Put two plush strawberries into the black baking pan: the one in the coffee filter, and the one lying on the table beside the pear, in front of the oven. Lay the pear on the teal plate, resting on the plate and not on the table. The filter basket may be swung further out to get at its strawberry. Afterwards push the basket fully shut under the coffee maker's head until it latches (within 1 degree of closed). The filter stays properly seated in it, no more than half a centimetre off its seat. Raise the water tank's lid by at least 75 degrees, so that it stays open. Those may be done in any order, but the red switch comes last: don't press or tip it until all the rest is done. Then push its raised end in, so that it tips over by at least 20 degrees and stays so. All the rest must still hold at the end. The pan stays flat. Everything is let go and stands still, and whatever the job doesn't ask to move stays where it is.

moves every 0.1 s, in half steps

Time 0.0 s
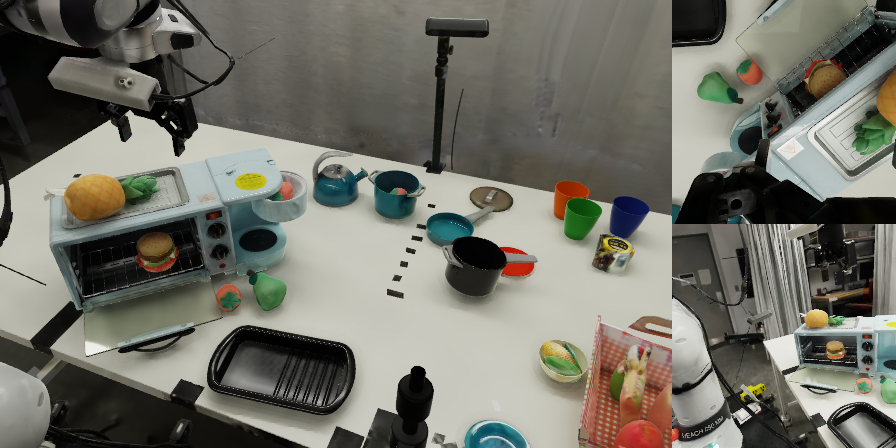C537 R427603434491598516405487527088e398531308

R520518512509488498486
R539538522520476496486
R558556533529468494471
R563566533533464496483
R560568536533462499470
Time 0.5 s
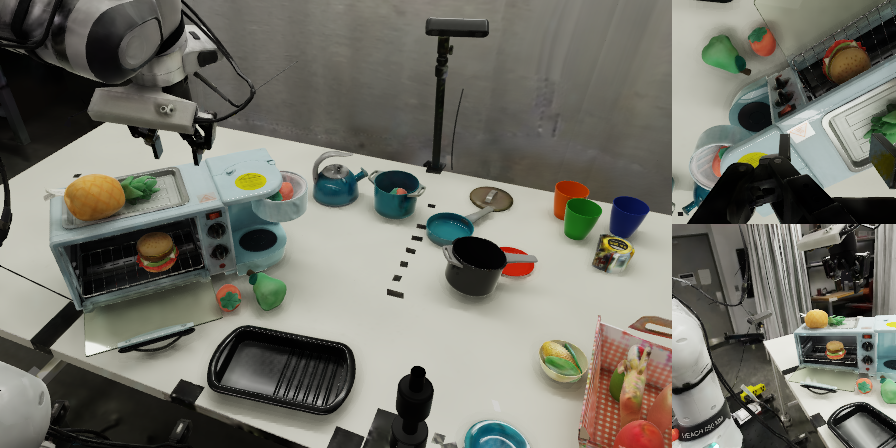C537 R435609438492596526401488512061e399531309

R556564537534460498483
R556560540534460498471
R557560541533460496484
R538542531524472498486
R537538529523476497483
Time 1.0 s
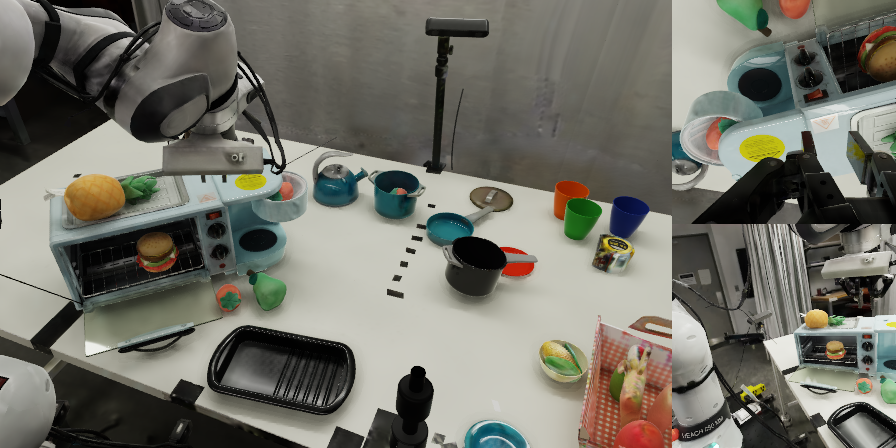C537 R447621443485589542402491485030e406531313

R531532531523478497485
R533530530523478497485
R525524521516484497500
R524522519513486497486
R519516520513488497486
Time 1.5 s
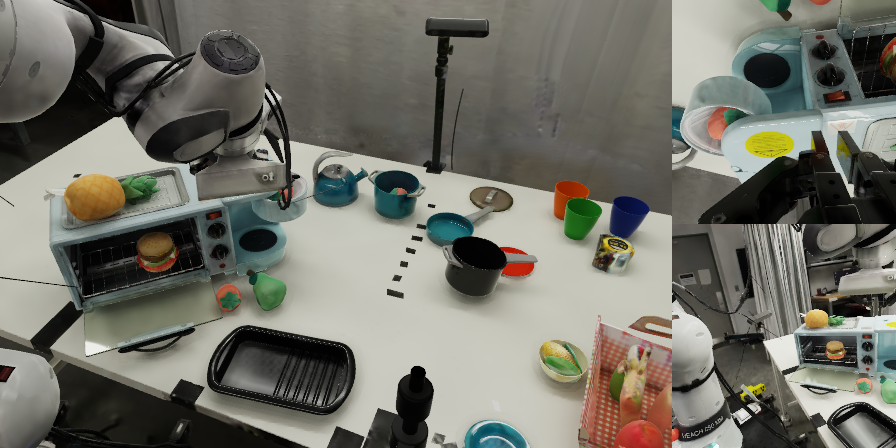C537 R452627447481585549404495472015e410531318

R521512522513488497486
R521510522512490498500
R522508523510490500500
R522506523509492498500
R522506523509492498500
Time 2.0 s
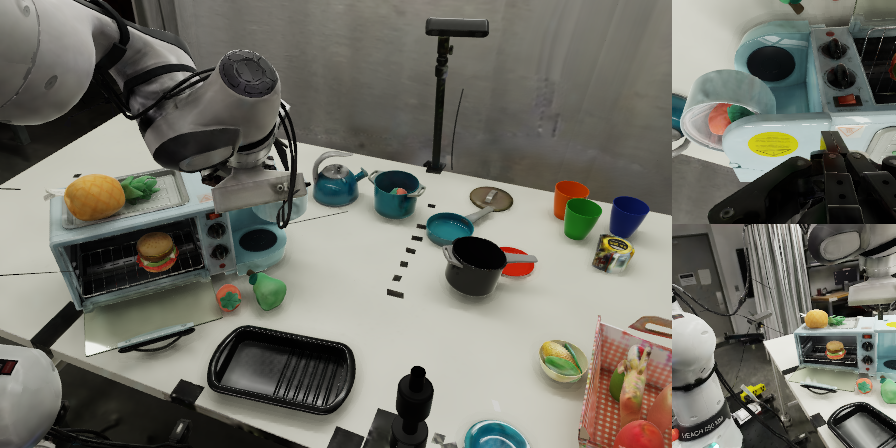C537 R455630448478582553406498465001e412531321

R522506523509492498500
R516502520507494499500
R512500518
R508496516
R507494515
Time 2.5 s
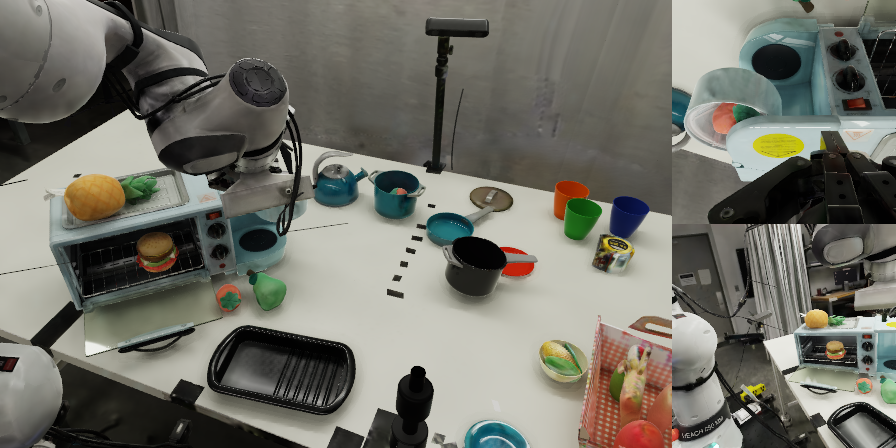C537 R456632449477581554408500462001e413531324

R506492513
R506492513
R505494512
R504498507
R503500503
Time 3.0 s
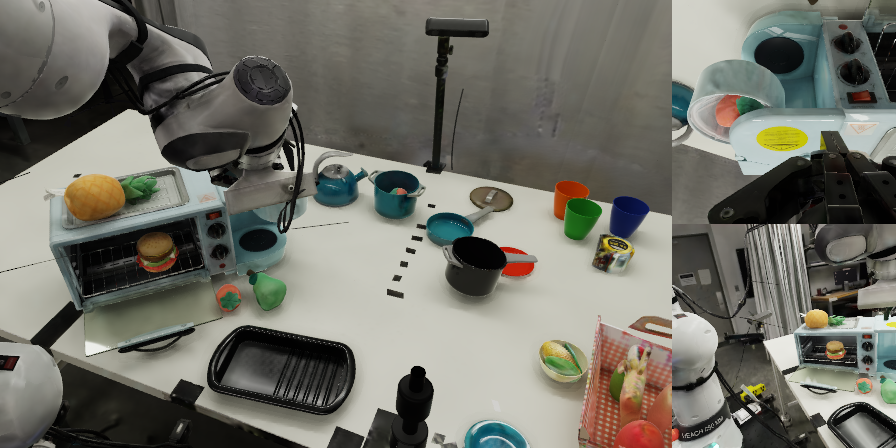C537 R457631451477580555408500462001e413531326

hold
hold
hold
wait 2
R504528507504500502500
R508554516508500504500
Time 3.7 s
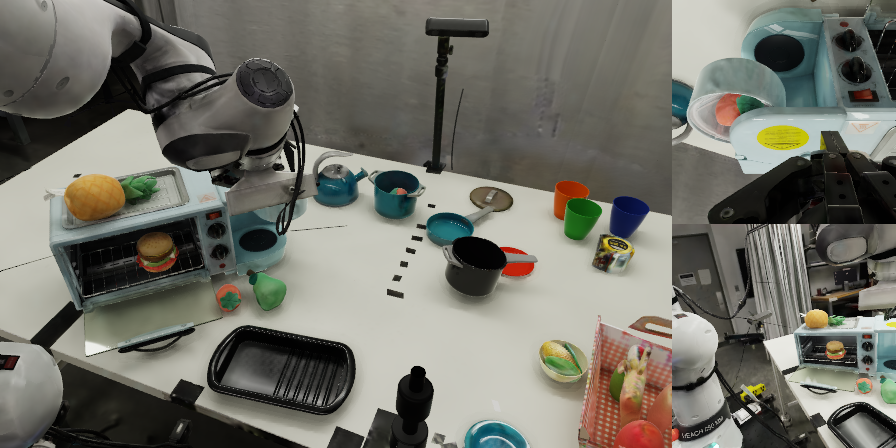C537 R457632452475578557408499461001e413531328

R515584521511500504500
R517578517
R514582527500500497500
R507578541500500497500
R503570542
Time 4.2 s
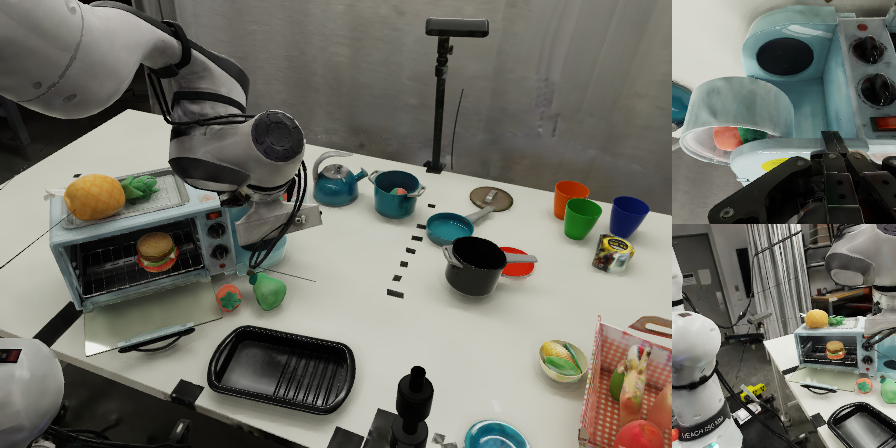C537 R458643456473573562408499461001e411532341

R498576545
R495578551
R495560541
R509548534
R528534528494498499500
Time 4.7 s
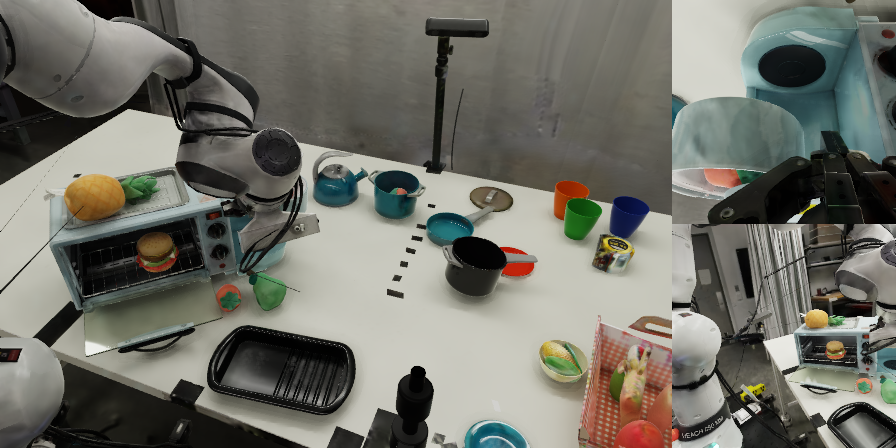C537 R457655465474574562408500460001e407538358

R555518517489494496500
R578510506481490492500
R591508500473484489500
R595508499466484487500
R593510509463484486500
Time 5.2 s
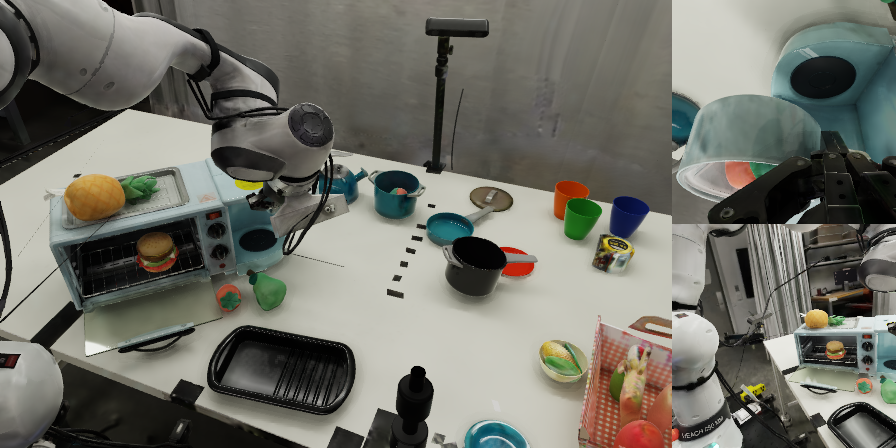C537 R467654468473580554412502452001e407542367

R592516518462486485500
R588518529462486482500
R588522534461486480500
R579520536464486481500
R570518535466490484500
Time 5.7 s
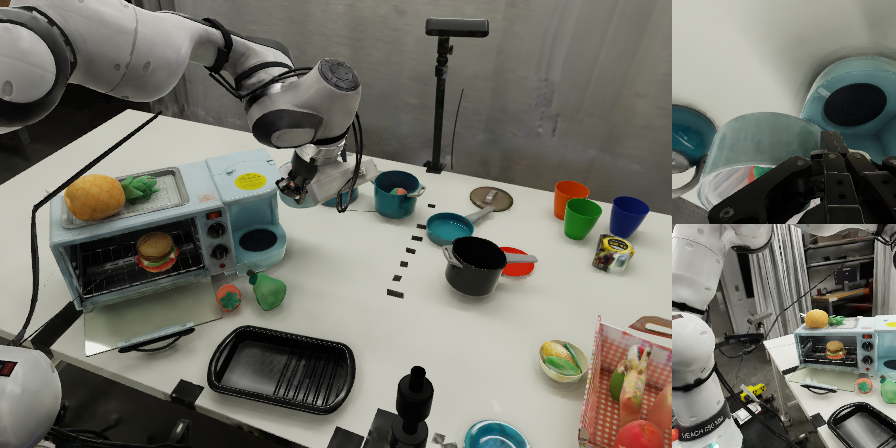C537 R481654475477591534420502440001e410552380

R555500517474494487500
R546482499480498491500
R531444493478496482514
R522410492474494472506
R506402521471486467528
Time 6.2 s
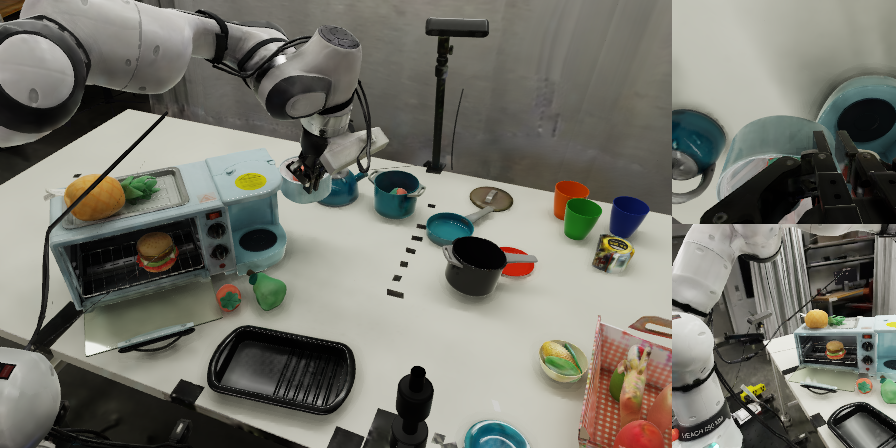C537 R486648479485597521426504433010e411558385

R490408547469480469517
R486436553471482474540
R503468544475488479537
R521496532478494482527
R532508520480498485520
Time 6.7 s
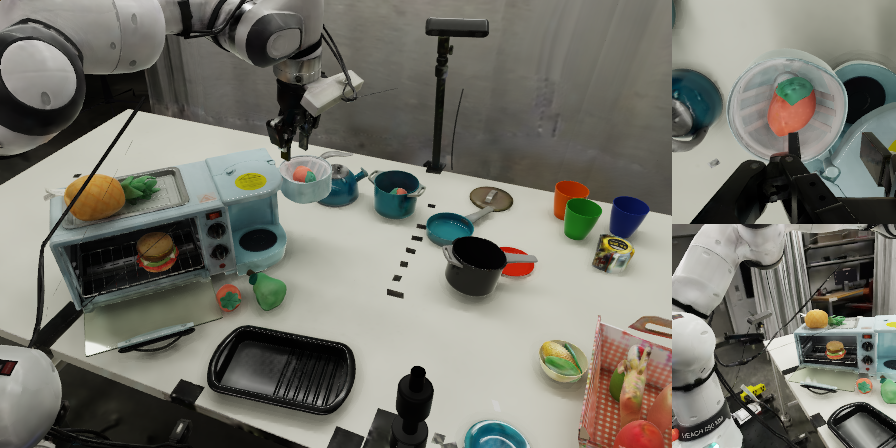C537 R478636490493599509438503421053e409562389

R539508512483502488508
R538502508485504489500
R536494506488504489500
R533490506490504490500
R531490506490504490500
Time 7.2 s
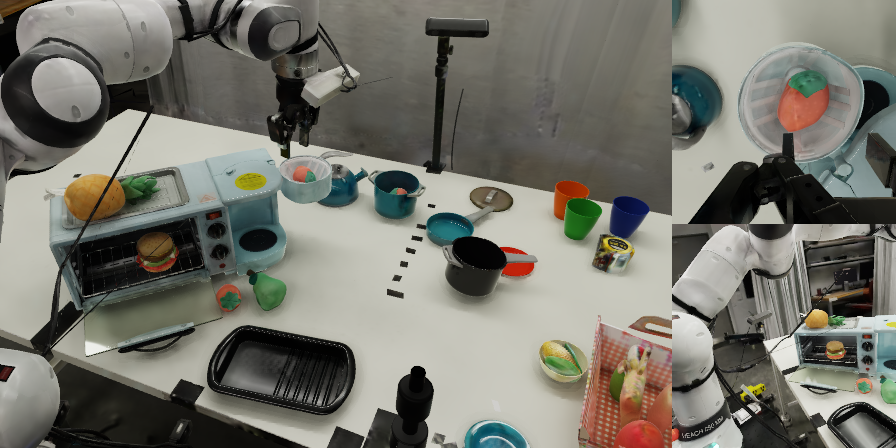C537 R478637494496600504442500419057e412569393

R531492503490506490500
R534494498492508491500
R538496492494510492500
R537498488495510491500
R537496485495512494500
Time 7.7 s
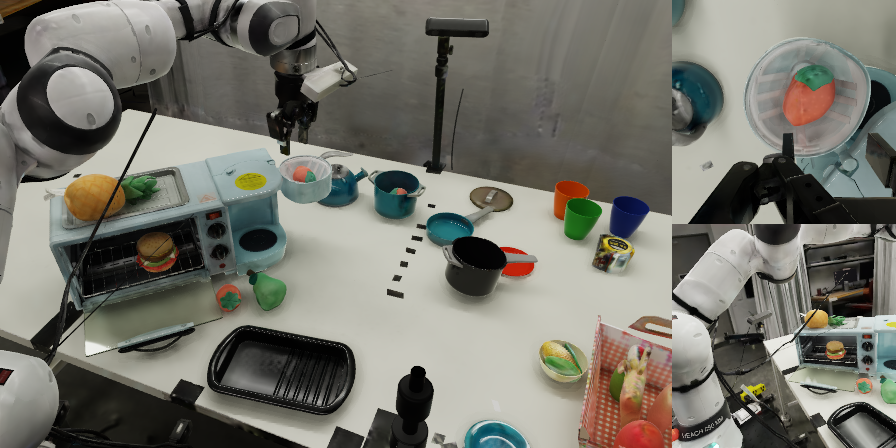C537 R477636496497600501444499417057e414572394

R534496485495512494500
R535494486496512493500
R530496489498508494500
R518498493497506497500
R507498499
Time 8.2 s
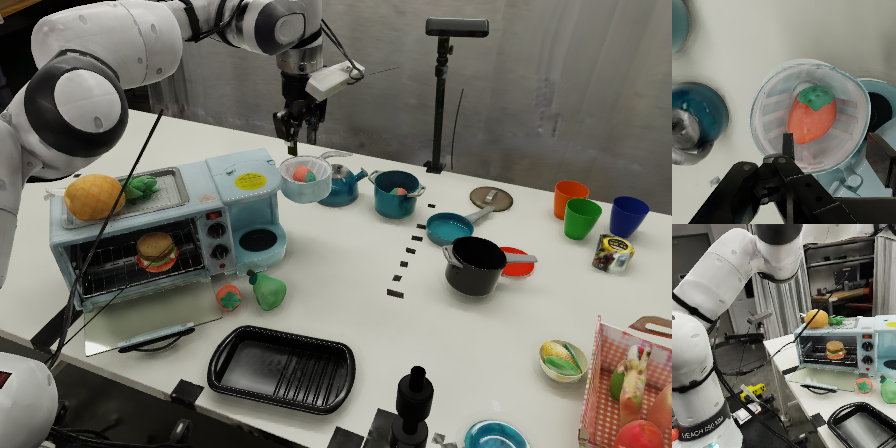C537 R482636494499600500440499420057e416572394

R500500500
hold
hold
hold
hold
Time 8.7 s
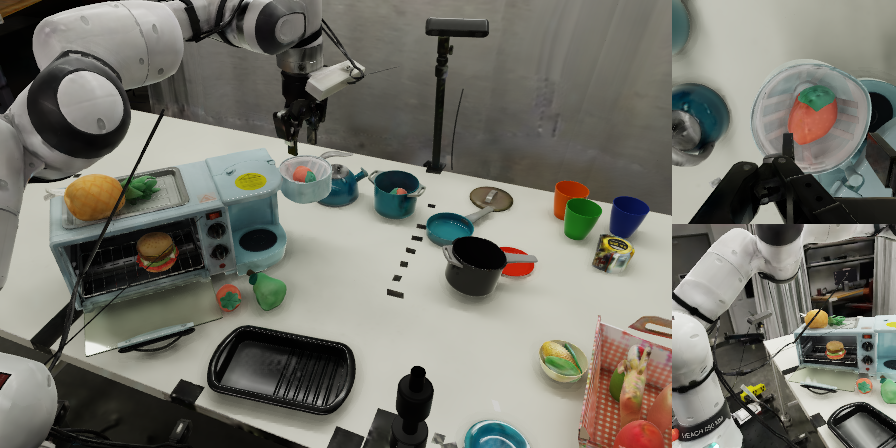C537 R482636494500600499440499420057e417573394

hold
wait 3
R501510502500514500500
R501522504500530500500
R502532506500542500500
R504538507502546499500
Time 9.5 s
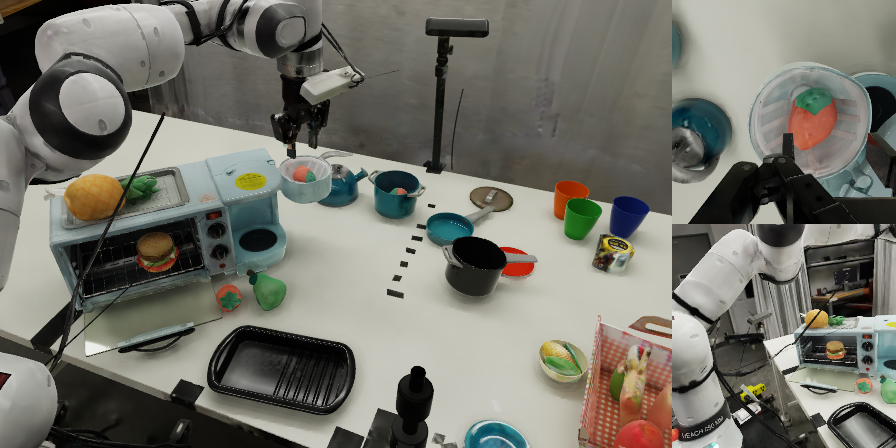C537 R482638494499600498429498430057e417574395

R505552509502536499500
R503560510504524499500
R501562507506514501500
R498552507506508501500
R493544504505506503500
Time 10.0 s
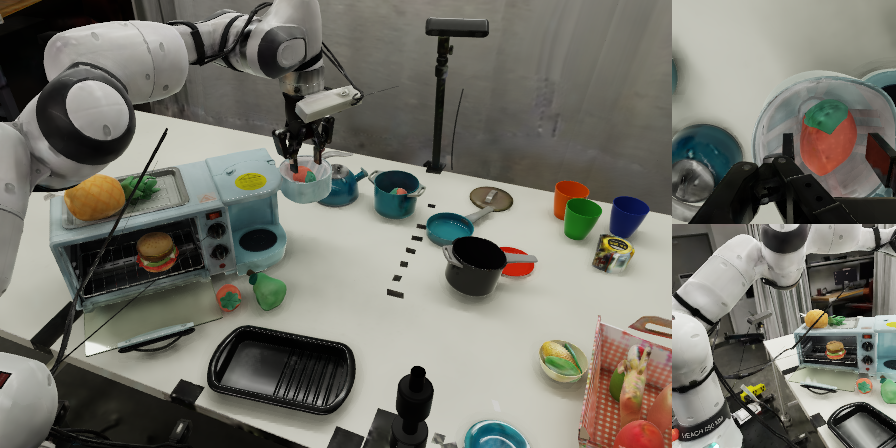C537 R483647495502600497421499439057e416577397

R491534502507504505500
R491528502507504505500
R493522504508504506500
R491522505508504506500
R491522505508504506500
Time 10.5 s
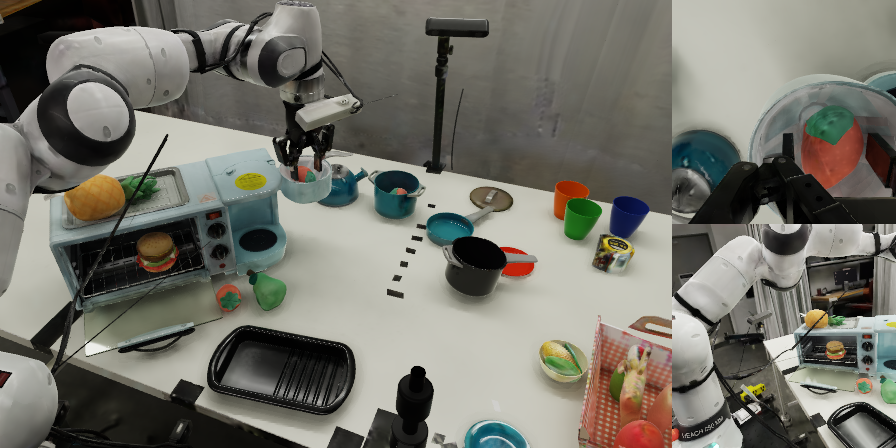C537 R484652494502600496420499440057e416578397

R491524505508504506500
R491528505508504506500
R491524505509502505500
R491518505509502505500
R491512505508502506500
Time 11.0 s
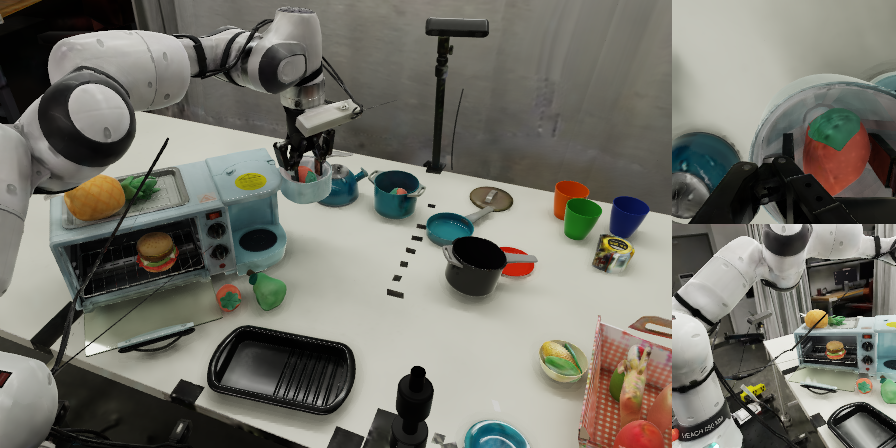C537 R484654495502600497420500440057e415578397

R488510502508502506500
R488510502508502506500
R489510499505502506500
R491510492
R491510492
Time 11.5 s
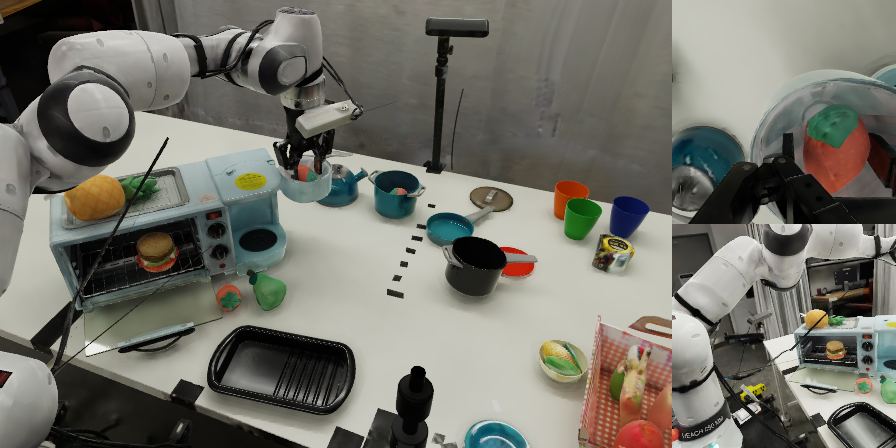C537 R483655496502600499420501440057e415578397

R492508491
R492508491
R492508491
R492508491500500503460
R492508491500500503460
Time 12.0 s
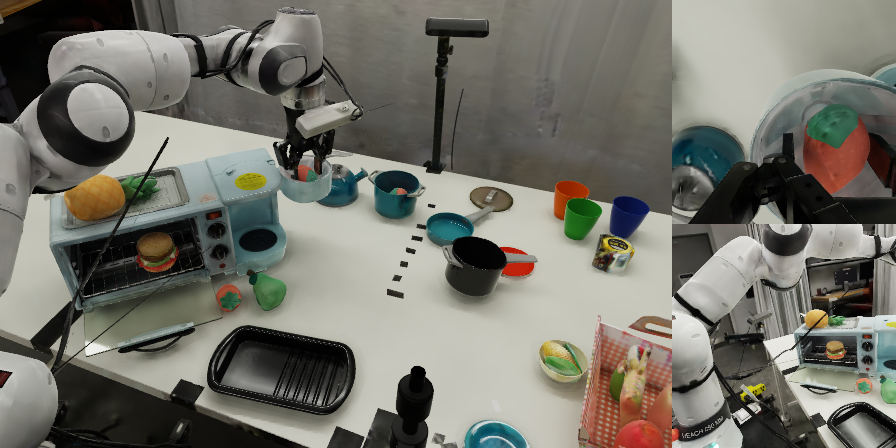C537 R483655496501600500420501441057e415578397

R492508491500500503460
R494504492500500503460
R495500491500500503464
R496500493500500503464
R496500495500498503464
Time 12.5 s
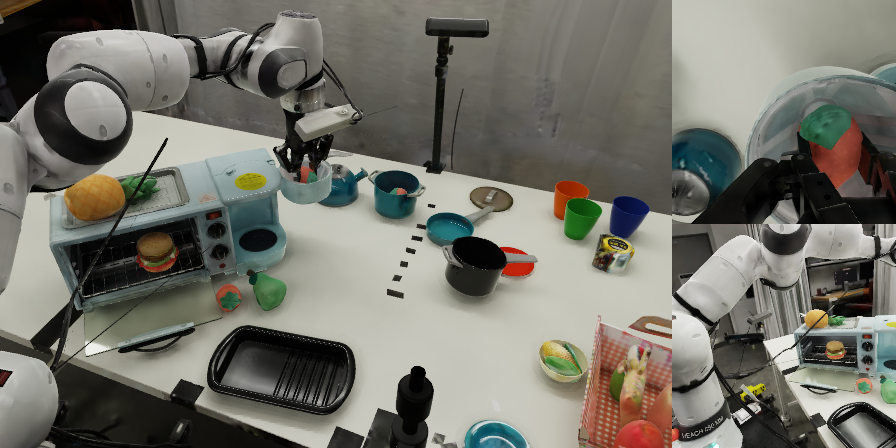C537 R483656495500600499419500441036e414577397

hold
hold
hold
hold
R500454500
R500410500
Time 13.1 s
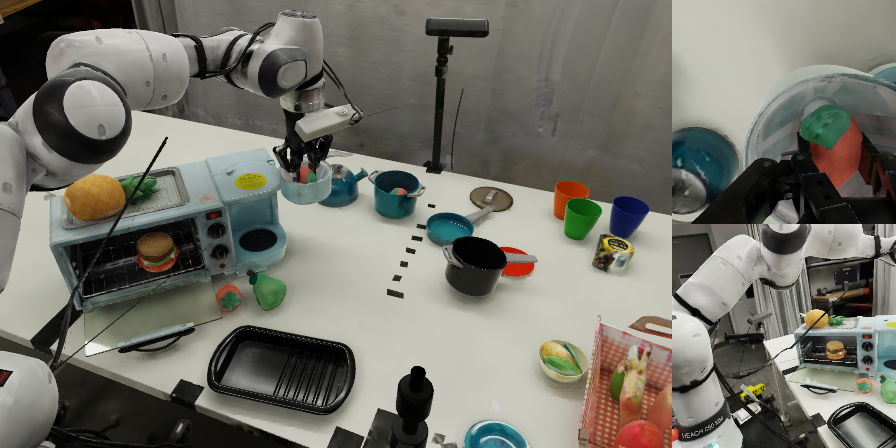C537 R482655495499600499420499440036e414576396

R503374485499502498490
R512350470497506497490
R521384441494512492490
R528426418490518490490
R527468403485524489490
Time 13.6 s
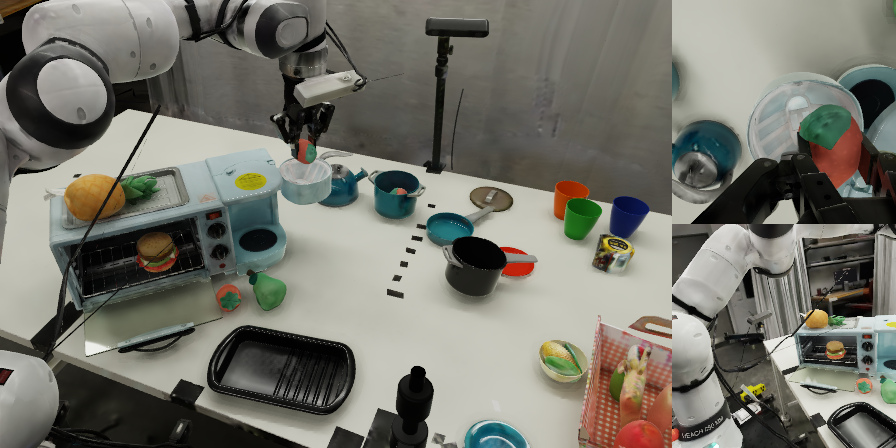C537 R483635488498600499418498443036e413567391

R519496394482526491490
R519506394484526490490
R520504395485524489490
R522500397488524489490
R522494397488524489490
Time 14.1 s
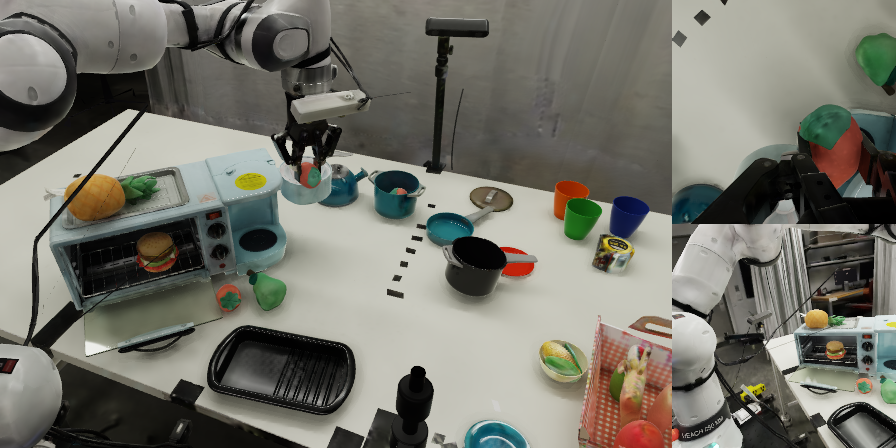C537 R486639469499599490411494455036e408558386

R520492398490524488490
R521490400490524488490
R521488403490524488490
R522488404490522488490
R524486406490522488490
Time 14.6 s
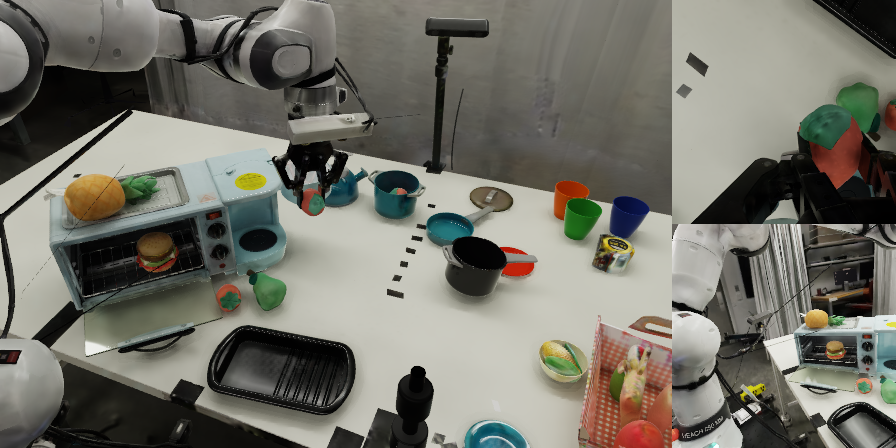C537 R488642449499598482406493468036e405551379

R526486406491522486490
R528484408491522486490
R526482409491522486490
R527482410491522486490
R530480413493522485490
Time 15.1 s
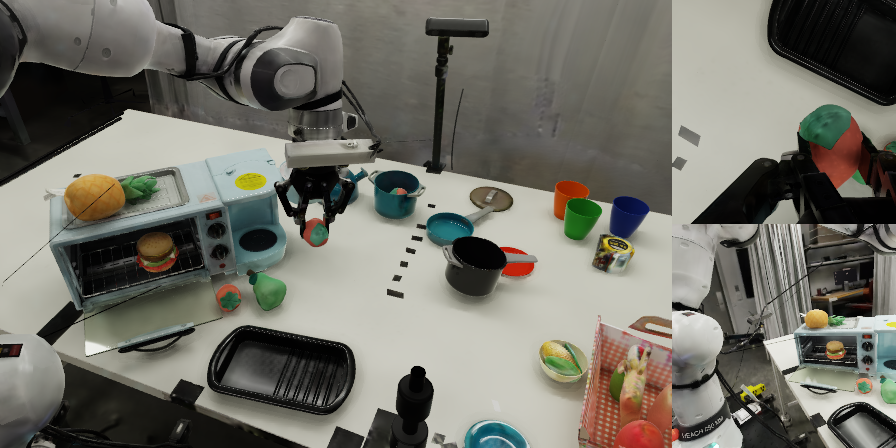C537 R490644432498597476402493479036e404546373

R531480415493522485490
R531478415493522485490
R532478422494522487490
R531474446497516487490
R530472457499514486490
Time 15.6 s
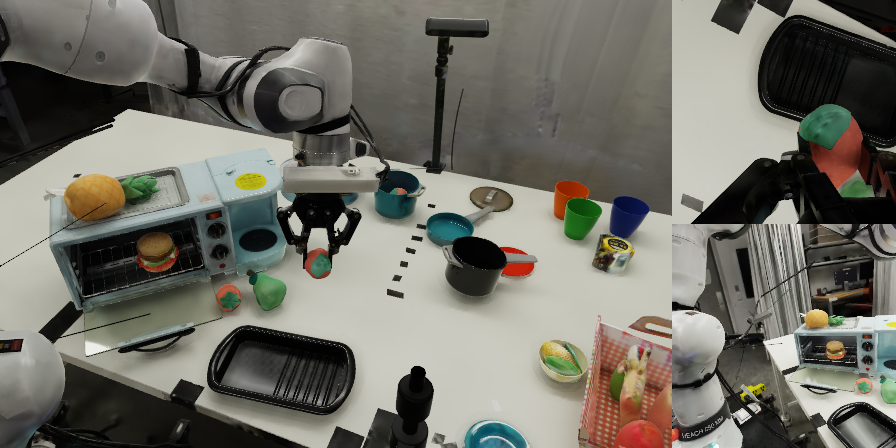C537 R492647413496595470401493492036e404541366

R532470466497512484490
R533468471497512484490
R534468475499510486490
R536468481499508486490
R535466486500508484490
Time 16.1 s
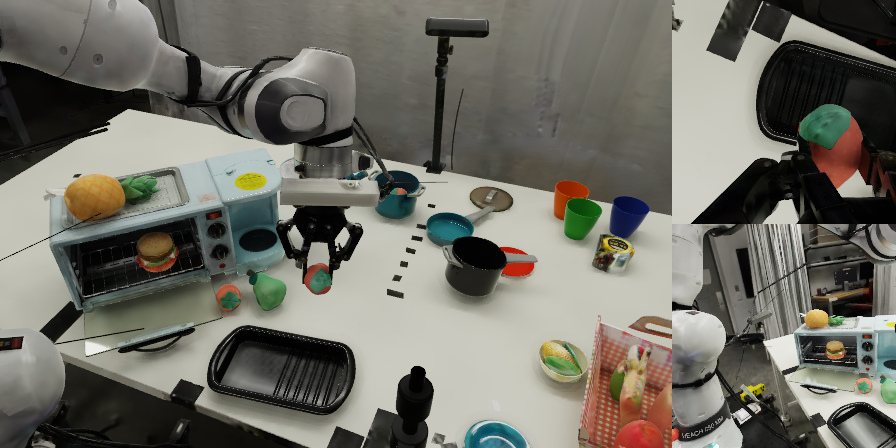C537 R492648406495594467400493497036e405540363

R536466491500508484490
R536464494500506484490
R536464494500506484490
R536464494501506486490
R536464499501506486490
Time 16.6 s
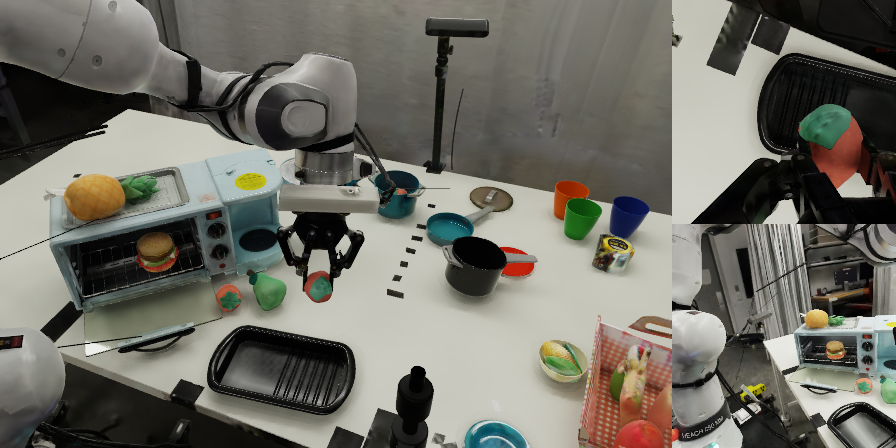C537 R492648402494594465400494500036e405539362

R535462505503504485490
R536462509503504485490
R536462512503504485490
R536462512503504485490
R537460514503502485490
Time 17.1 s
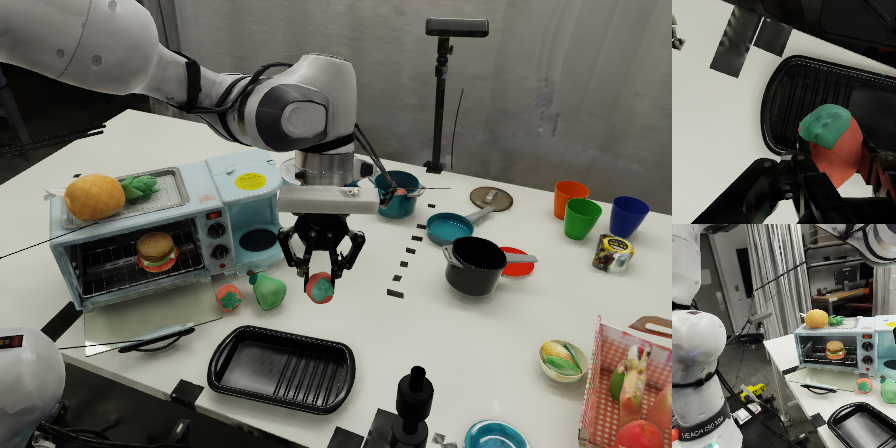C537 R493648401496594466400496501036e405538361

R530464512501502489490
R523470509502502493490
R515478506
R508490501
R503498497
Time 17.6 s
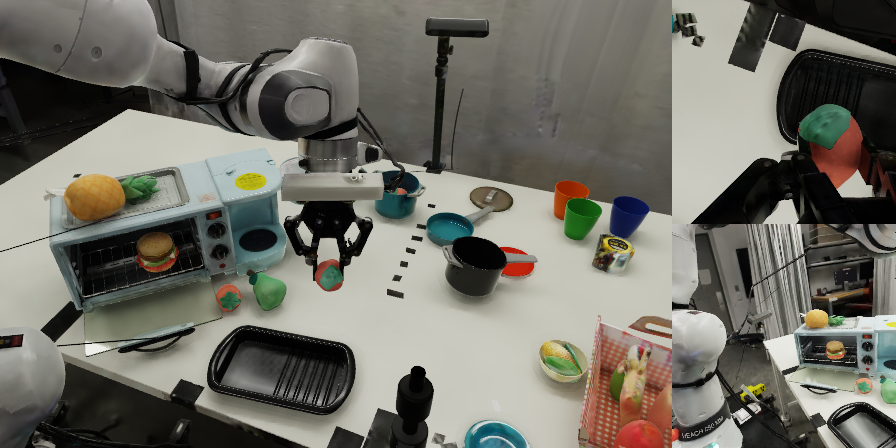C537 R497643403500595468400501502036e407537357

R501502494
R501502494
R502502496
hold
R504502499
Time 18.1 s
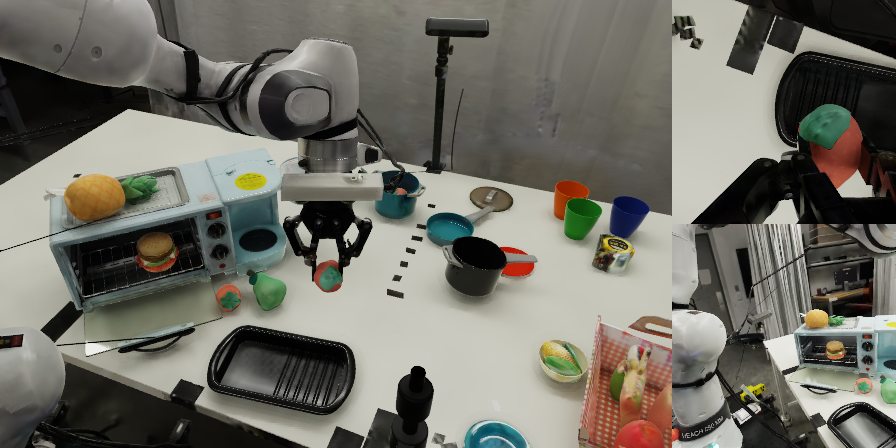C537 R496643403499595468400500502036e407537357

R504502499
R503502500
hold
hold
R504502499
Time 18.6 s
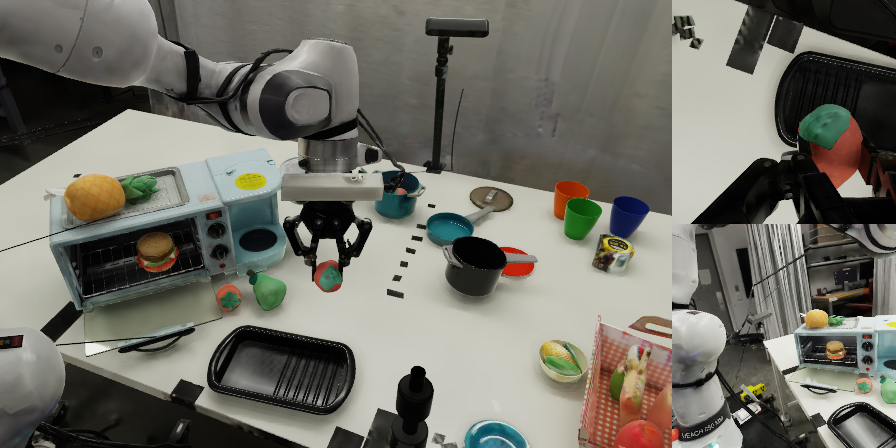C537 R496643403499595468400500502036e407537357

R504502499
hold
hold
hold
hold
